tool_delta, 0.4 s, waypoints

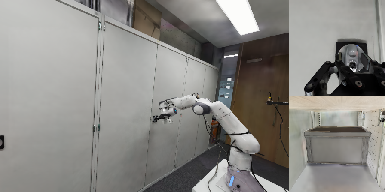R 197 401 1345, -46 54 70, -81 5 -58, 49. Camera 854, 1 8 100, 100 -9 0

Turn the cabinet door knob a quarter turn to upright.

R531500417499501501535
